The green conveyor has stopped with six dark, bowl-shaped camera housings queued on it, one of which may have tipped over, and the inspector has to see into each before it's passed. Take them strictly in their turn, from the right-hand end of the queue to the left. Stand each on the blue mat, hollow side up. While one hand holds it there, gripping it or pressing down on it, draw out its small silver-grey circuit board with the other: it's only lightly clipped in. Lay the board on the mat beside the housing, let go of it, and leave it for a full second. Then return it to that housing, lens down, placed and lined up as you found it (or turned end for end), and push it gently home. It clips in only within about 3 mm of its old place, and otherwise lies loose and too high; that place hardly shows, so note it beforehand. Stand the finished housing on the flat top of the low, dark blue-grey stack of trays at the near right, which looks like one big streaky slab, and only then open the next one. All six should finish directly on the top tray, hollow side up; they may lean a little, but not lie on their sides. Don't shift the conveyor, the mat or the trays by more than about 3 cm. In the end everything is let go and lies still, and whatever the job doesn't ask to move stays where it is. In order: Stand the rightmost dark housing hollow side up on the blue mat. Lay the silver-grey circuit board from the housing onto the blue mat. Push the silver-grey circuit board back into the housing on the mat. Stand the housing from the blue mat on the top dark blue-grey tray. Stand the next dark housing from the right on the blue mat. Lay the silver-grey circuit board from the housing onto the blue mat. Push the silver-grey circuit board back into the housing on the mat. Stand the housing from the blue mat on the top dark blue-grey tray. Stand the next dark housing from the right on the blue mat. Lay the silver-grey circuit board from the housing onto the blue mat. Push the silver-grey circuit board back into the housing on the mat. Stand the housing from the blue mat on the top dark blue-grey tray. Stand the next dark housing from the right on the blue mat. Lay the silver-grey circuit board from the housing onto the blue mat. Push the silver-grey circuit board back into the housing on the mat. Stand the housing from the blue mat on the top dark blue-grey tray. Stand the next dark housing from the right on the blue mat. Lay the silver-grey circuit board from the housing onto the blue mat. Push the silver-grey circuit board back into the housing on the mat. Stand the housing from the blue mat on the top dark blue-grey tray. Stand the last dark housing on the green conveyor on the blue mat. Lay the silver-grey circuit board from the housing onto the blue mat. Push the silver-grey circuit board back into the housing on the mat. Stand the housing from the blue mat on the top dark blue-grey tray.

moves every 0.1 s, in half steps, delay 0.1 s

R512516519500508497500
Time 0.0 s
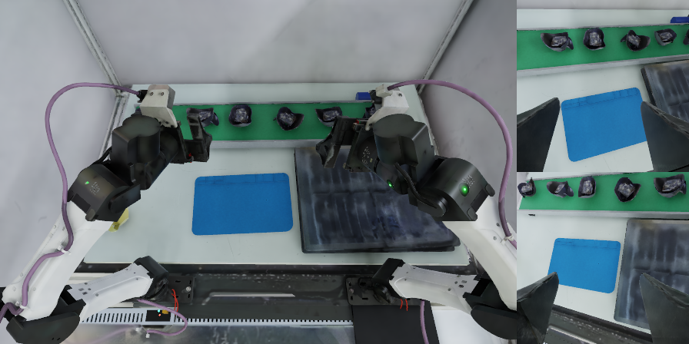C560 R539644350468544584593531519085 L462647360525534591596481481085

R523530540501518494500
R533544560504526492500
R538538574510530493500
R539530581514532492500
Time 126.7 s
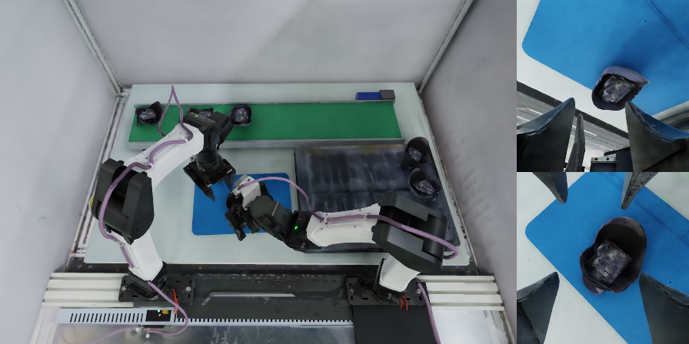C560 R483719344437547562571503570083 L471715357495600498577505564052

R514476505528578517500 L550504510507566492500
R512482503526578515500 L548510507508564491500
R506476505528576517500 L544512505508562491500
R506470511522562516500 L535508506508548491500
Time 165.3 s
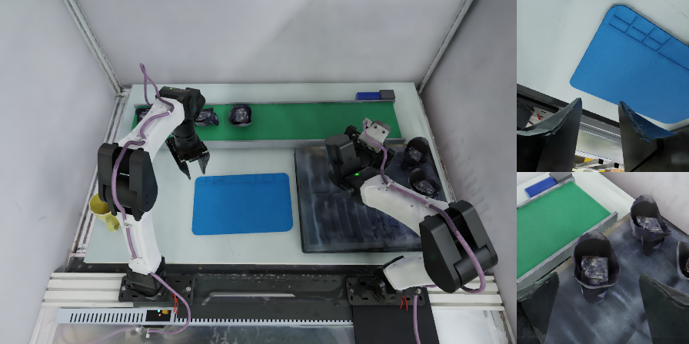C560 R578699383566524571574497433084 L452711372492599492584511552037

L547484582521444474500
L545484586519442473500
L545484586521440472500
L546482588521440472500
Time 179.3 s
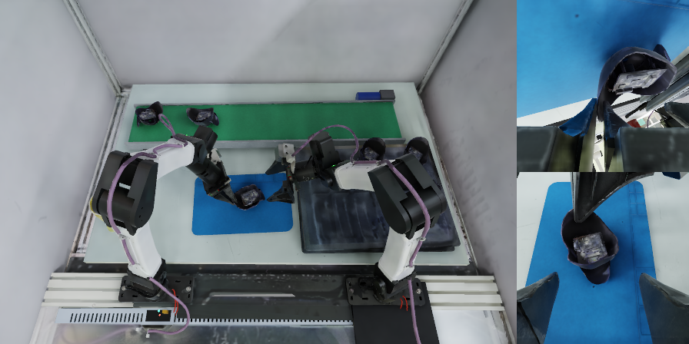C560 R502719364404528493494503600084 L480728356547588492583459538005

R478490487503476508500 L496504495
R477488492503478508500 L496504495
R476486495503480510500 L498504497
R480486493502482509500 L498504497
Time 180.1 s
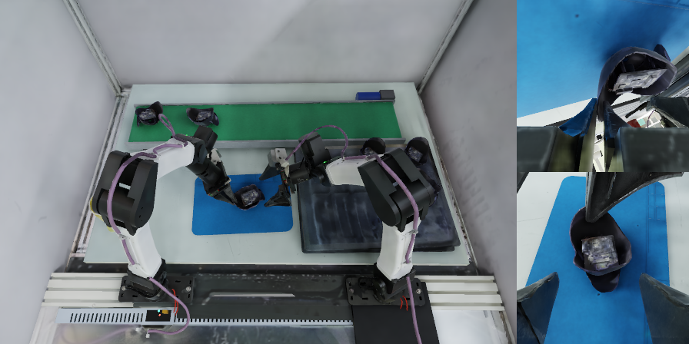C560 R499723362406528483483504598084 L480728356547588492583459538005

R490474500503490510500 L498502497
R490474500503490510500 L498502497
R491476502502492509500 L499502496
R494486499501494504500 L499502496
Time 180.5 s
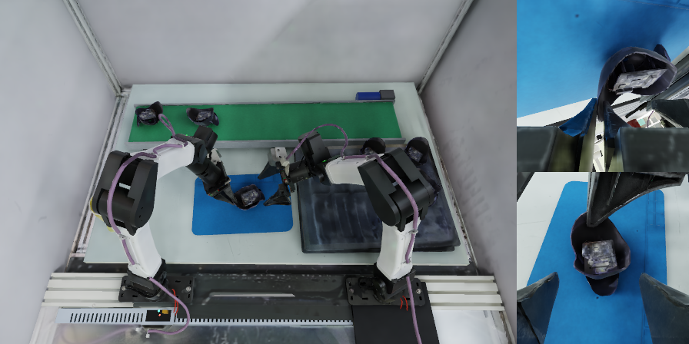C560 R498721362405526481480502598084 L480728356547588492583459538005

R499494498
L499502496
L498502497
hold
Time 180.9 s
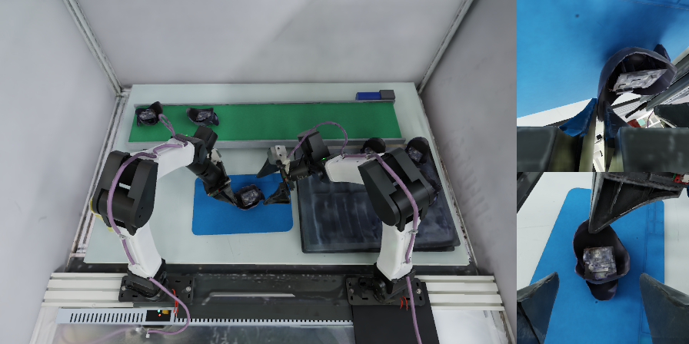C560 R497720362405524478478502598084 L480728356547588492583459538005

hold
hold
hold
R491506504500498500500
R484514505498496501500
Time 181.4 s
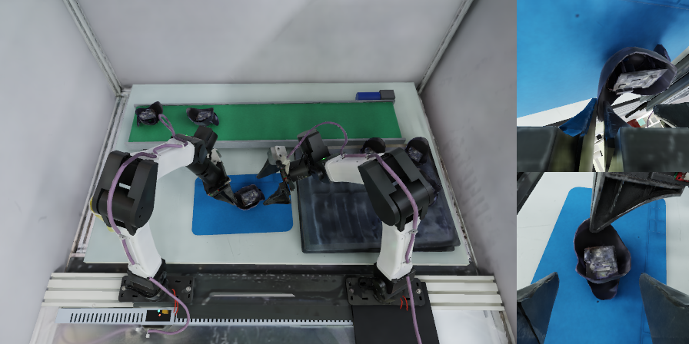C560 R497720362406524478478502598084 L480728356547588491583459539005

R477520502497492500500
R474524495496490501500
R472520493497488502500
R474520489497488502500
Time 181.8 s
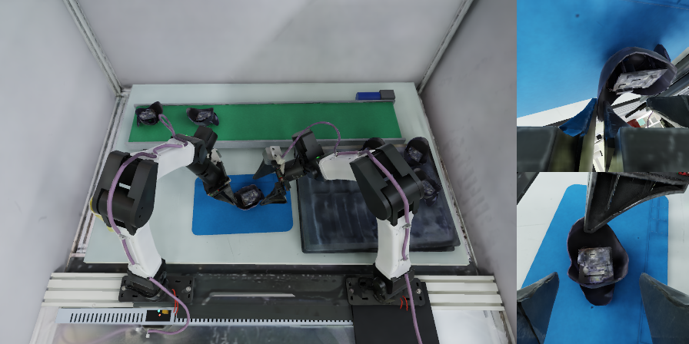C560 R494723363406525475475504597084 L480728356547588491583459539005

R476520488497488502500
R478522487497490502500
R476522485498492501500
R476522485
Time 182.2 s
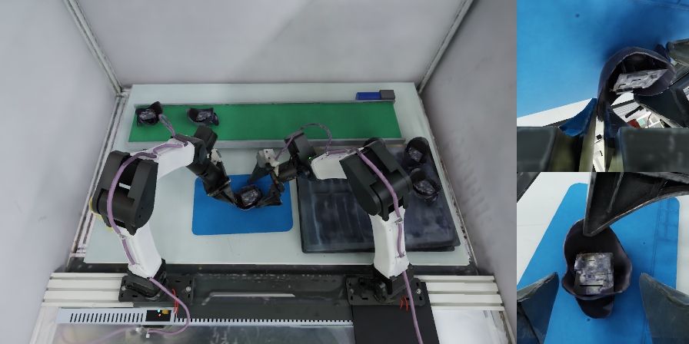C560 R491727361408524470470506595084 L480728356547588491583459539005

R474518489
R474516495
R480512497
R487506500
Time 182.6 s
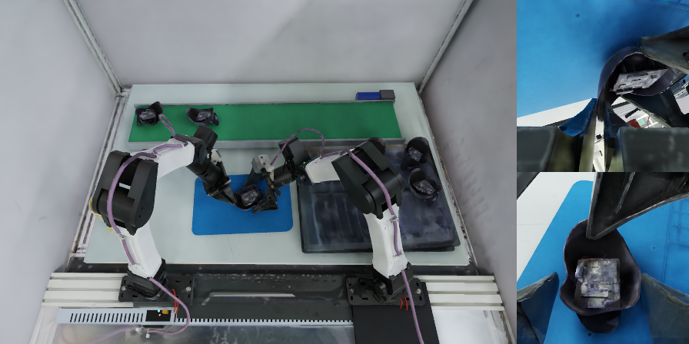C560 R487731359409523467467505594084 L480728356547588491583459539005

R495502504
R498500504
hold
hold
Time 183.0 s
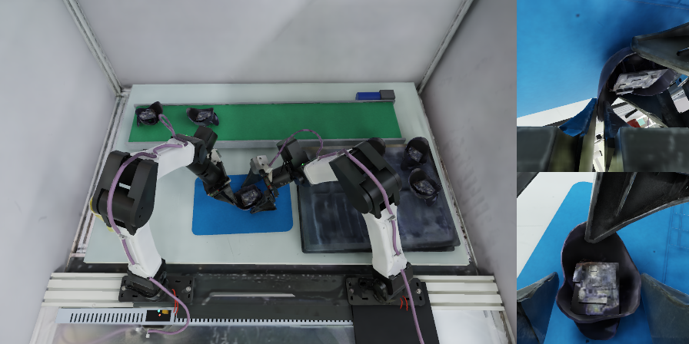C560 R486731359408523467467504594084 L480728356547588491583459539005

R498504501499504498478
R500504500499504498478
R502506499499502498484
R502506499499502498486
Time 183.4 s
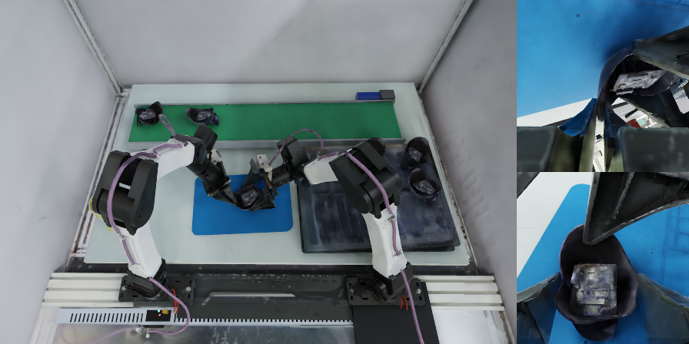C560 R486731360408522467468504595076 L480728356547588491583459539005

R502506499499502498486
R502506499499502498486
R502506499 L499500498500500500532
R502506499 L500500497500500500532
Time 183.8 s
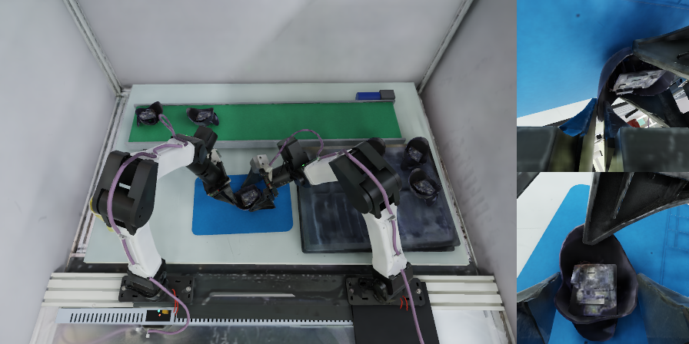C560 R486730360408522468468504595076 L480728356547588491583460539009

R502506499 L500500500500500500527
R503506498 L507484522510500493500
R503506498 L508480524512500493500
R503506498 L508482524512500493500
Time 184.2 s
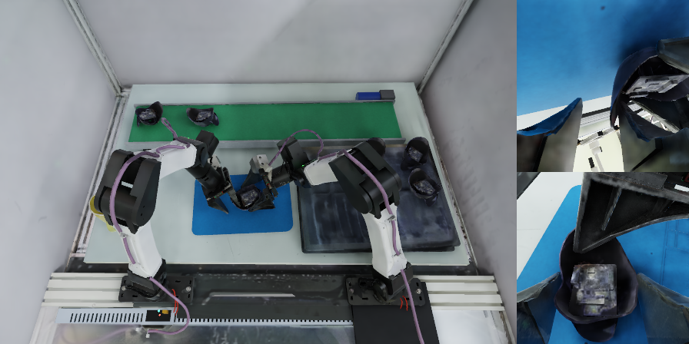C560 R486730360408522468468505595076 L478731353543589486584465540036

R503506498 L508482524512500493500
R503506498 L495462529511500494500
R503504498 L482444536511500494500
R503504498 L477436535510488503500
R503504498 L472440529507476512500
R503488498500508497490 L472450516503466520500
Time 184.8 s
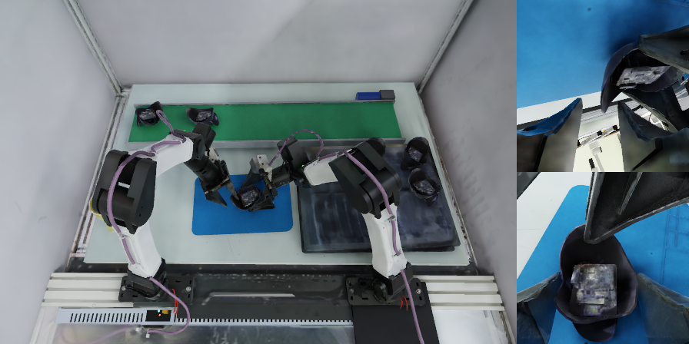C560 R486730360408522468468505595076 L476724356543590490584464541036

R503472498500514497490 L475456516501458527500
R498464494500530497490 L476460515500452530515
R491456494498542497490 L480460513500448533515
R478454491498550501490 L491466502500448533511
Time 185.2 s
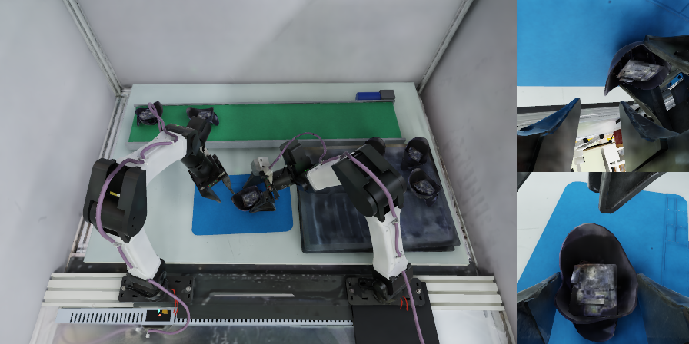C560 R487731358406525476476504597076 L473719357534594495580474553045

R467450493501554504490 L504472492500448533500
R459448496504556509490 L514484485501448532500
R457448500506558511490 L516494485501446532500
R457450503507560512490 L514504492503444533500
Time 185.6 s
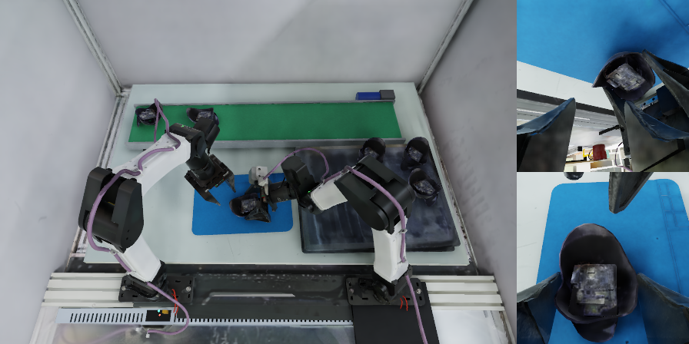C560 R485731353405531502503504600076 L475716354518598499571488570051

R461454505508560514490 L512514496503442533500
R466462508508560514490 L513526500503448530500
R471468512506556515490 L515534504505456524500
R479472516505546516490 L512534509503466518500
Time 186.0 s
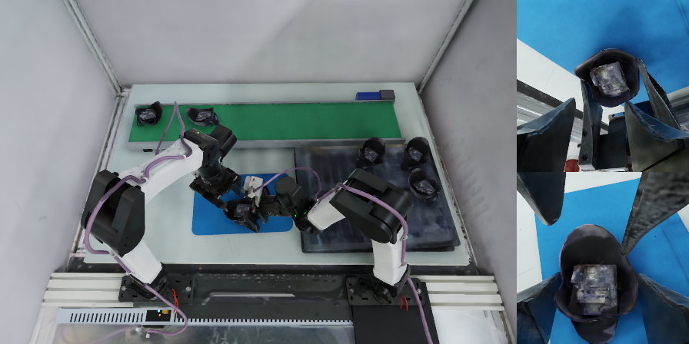C560 R481731351409532525526499597076 L478717351505600500558497581051

R485482516502536516490 L504530512504476512500
R488490517501526514490 L498522514503482508500
R488494517501520514490 L498516514504488505500
R491500514500514510490 L498514511505492504500
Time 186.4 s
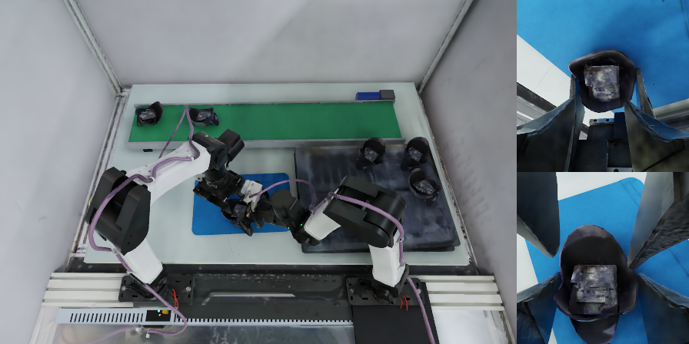C560 R480731351413529540541498591076 L479720351500600500551500586051

R493502510499510508490 L500514510504494502500
R494502509498508507490 L500514510504494502500
R495502506498506504490 L500512507502494503500
R496502505498504504490 L500510507
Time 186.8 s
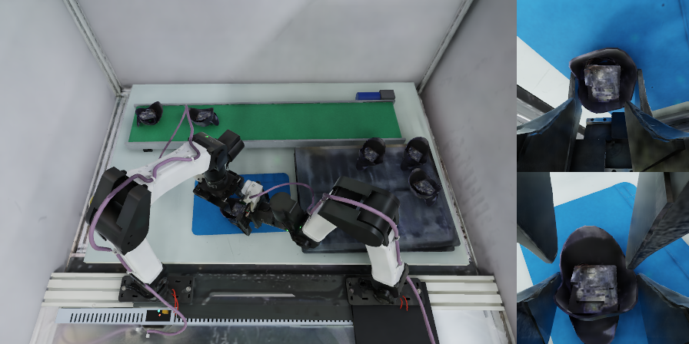C560 R479731352414526543544498590076 L479720352499600501549500587051

R496502505 L500506503
R496506505
R498512504
R498516504
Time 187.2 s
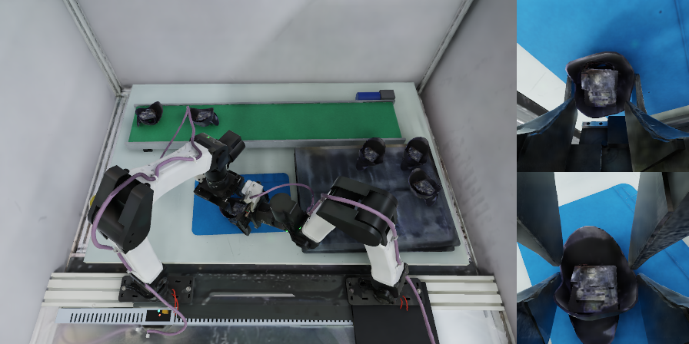C560 R479731353414524544545498589076 L478722352498600502547500588051

R500520503
R500520500
R502520499494502495490
R502520499494502495490
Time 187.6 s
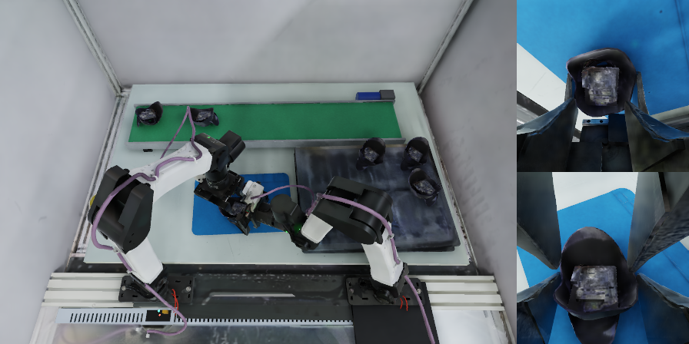C560 R478731353413521545546498589076 L479722352498600502547500588051

R503520498492500493490
R503520498492500493490
R503520498492500493490
R503520498494500495490
R503520498495500494490
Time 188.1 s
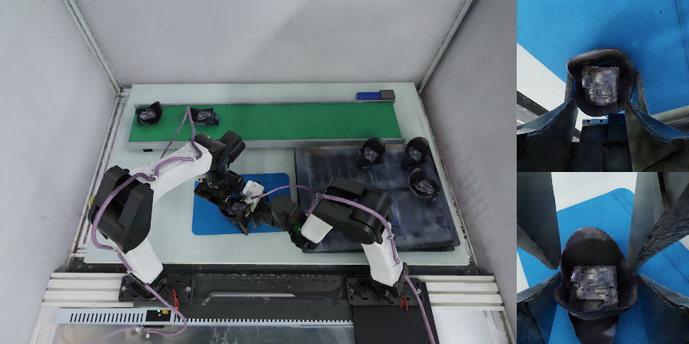C560 R478731353413521545546499589076 L479722352498600502547500588051

R502518499495500494490
R502516499495500494490
R502514499496500495490
R502516499496500495490
R502514499496500495490
R502514499496500495490
R502514499496500495490
R502514499496500495490
R502514499496500495490
R502514499496500495490
R502514499496500495490
R502514499496500495490
R502514499496500495490 L504508502498502487500
R502514499496500495490 L506516501494504475500
R502514499496500495490 L506514501494504475500
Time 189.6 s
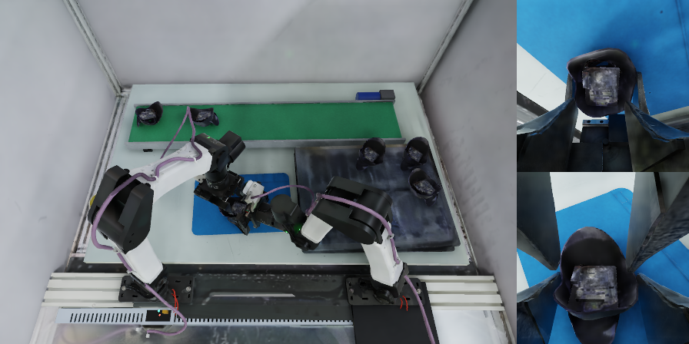C560 R478731353413521545546499589076 L479723351500600501548500588051

R502514499496500495490 L509510506494504472500
R502514499496500495490 L514506509494504469500
R502514499496500495490 L516508508495504466500
R502514499496500495490 L509510506494502475500
